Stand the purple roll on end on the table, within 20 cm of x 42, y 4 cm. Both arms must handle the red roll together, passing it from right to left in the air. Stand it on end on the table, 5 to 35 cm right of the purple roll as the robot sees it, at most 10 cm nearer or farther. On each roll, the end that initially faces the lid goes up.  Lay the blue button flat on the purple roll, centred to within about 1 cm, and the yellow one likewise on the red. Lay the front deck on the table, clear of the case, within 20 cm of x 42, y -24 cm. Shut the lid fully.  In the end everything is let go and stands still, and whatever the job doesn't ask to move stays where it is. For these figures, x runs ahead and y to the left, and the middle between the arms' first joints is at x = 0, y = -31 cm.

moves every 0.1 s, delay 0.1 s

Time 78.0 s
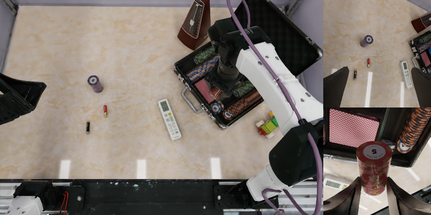C572 R542666316521596517580493441038 L425616299514543589587452509094

R466481521535472486490
R465478524537472487490
R464476525538472488490
R462473527539472489490
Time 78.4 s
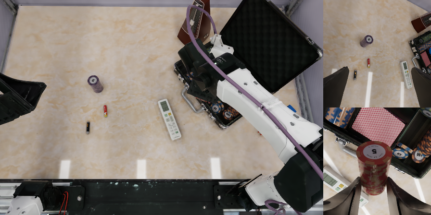C572 R531668316522587544594493467038 L425616299514543589587452509094

R460472529540472489490 L510506506493502498476
R458471529541472490490 L521512512486503496476
R457469530541473492490 L535521521475505493482
R456466529540474493490 L545526526468506491500
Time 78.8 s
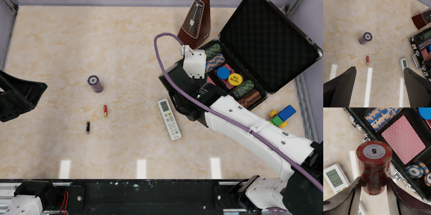C572 R520671317513571569599485497038 L430619303519552583587452510070

R456462529540476495490 L548528526465504489500
R455459528540477497490 L549529523463504488500
R455459526539477499490 L550526518463504488500
R455460524537477499490 L553522517463506486500
